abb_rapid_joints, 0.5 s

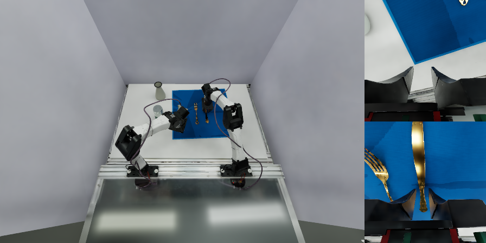R joints 18 139 119 -56 5 17, 470 -151 21, 24 0 -97, 1 -100 0, 30. L joints -46 93 69 -45 -12 -26, 257 73 105, 40 -12 -91, -29 -96 -1, 43. Camera -181 43 972, 50 0 -86, 0 -100 0
T_ROB_R: MoveAbsJ [18.4,138.7,118.7,-56.2,5.1,17.3], vmax, fine, tool0;
T_ROB_R: g_MoveTo 30.0;
T_ROB_L: MoveAbsJ [-46.1,93.0,69.3,-44.6,-12.1,-26.0], vmax, fine, tool0;
T_ROB_L: g_MoveTo 42.7;

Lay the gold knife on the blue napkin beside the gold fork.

T_ROB_R: MoveAbsJ [18.4,114.8,94.0,-49.0,4.9,14.5], vmax, fine, tool0;
T_ROB_R: g_MoveTo 44.5;
T_ROB_L: g_MoveTo 43.7;
